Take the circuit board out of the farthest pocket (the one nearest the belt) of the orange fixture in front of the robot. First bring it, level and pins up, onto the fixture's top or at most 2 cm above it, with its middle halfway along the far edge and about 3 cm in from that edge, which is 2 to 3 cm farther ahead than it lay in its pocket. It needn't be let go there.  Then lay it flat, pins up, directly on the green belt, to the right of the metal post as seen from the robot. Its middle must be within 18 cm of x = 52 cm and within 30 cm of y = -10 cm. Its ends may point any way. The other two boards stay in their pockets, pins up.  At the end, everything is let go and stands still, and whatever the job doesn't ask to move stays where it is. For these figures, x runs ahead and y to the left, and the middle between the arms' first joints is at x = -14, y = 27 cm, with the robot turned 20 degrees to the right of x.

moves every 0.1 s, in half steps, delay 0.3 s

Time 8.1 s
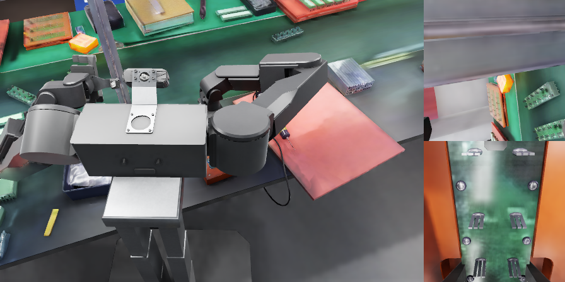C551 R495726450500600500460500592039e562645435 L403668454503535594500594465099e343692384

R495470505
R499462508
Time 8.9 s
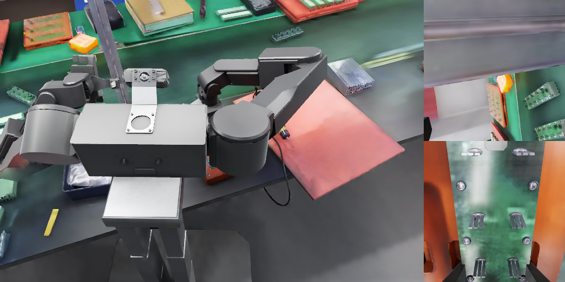C551 R494719450502600499458501591039e561640436 L403668454503535594500594465099e343692384

R503478506
R501484510e500478500
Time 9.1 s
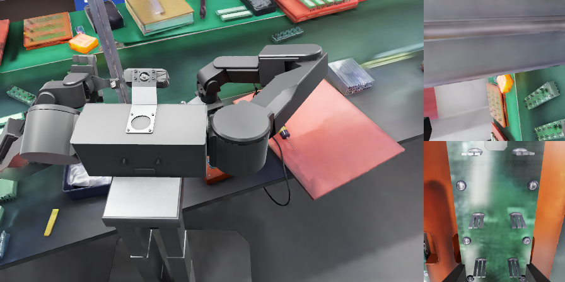C551 R493716450501600499458501591039e561638436 L403668454503535594500594465099e343692384

R500486516e496478503
R501494522
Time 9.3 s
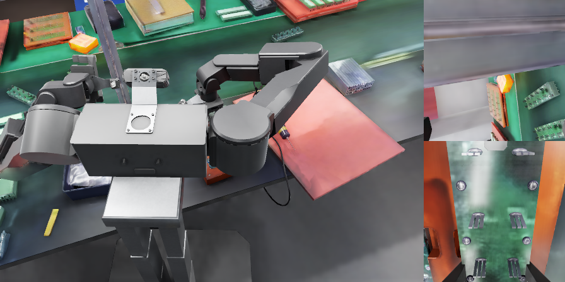C551 R493715450501600499458501591039e561637436 L403668454503535594500594465099e343692384

R497504521
R494506517
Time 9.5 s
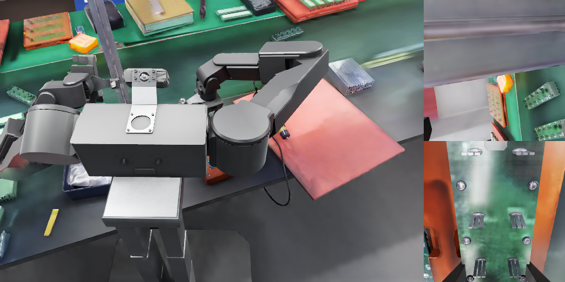C551 R493714450500600500458500591039e561636436 L403668454503535594500594465099e343692384

R500504514
R500504514
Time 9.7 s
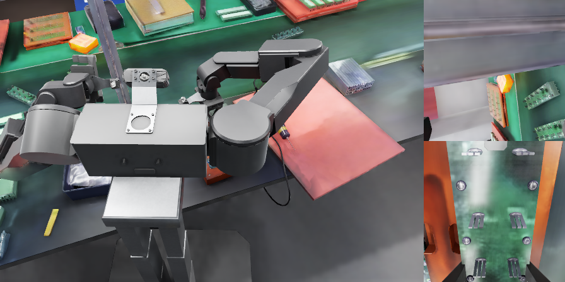C551 R492714452500600500458500591039e560635436 L403668454503535594500594465099e343692384

R500508512
R498512512
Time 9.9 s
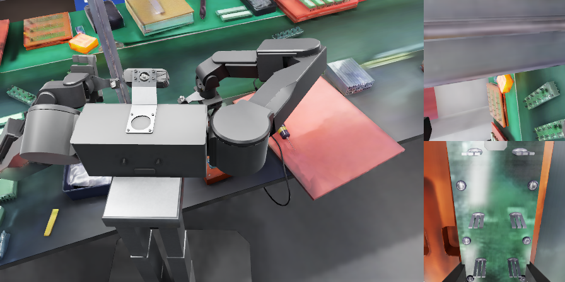C551 R492715453500600500458500591039e559635437 L403668454503535594500594465099e343692384

R499508510
R501502508
